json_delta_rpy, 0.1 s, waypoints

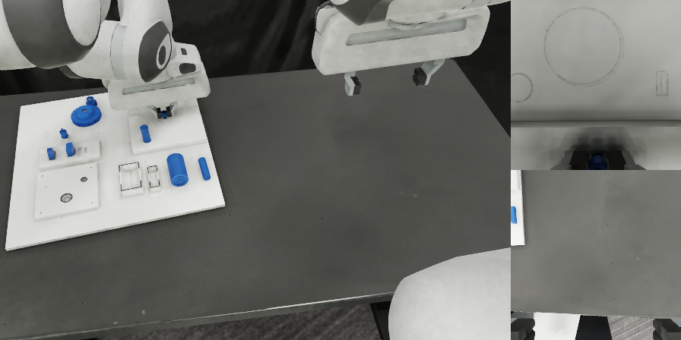R 334 -242 320, 1 -2 -100, 2 -100 2, 78. L 656 72 35, 0 0 -100, 8 -100 0, 11. Camera -122 5 700, 66 -11 -75, -17 -99 0

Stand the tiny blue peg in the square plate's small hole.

{"left": {"position": {"x": -3.1, "y": 1.6, "z": 19.1}, "rotation": {"roll": -0.2, "pitch": 0.1, "yaw": 0.2}, "grip": 0.09}}
